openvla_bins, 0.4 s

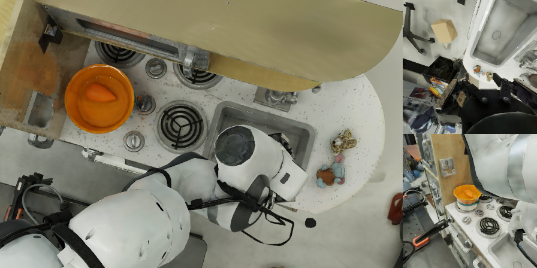R 194 86 1179, 40 20 89, -6 -97 25, 71. Camera 1335, 0 -8 -100

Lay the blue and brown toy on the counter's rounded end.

128 128 128 128 128 128 208
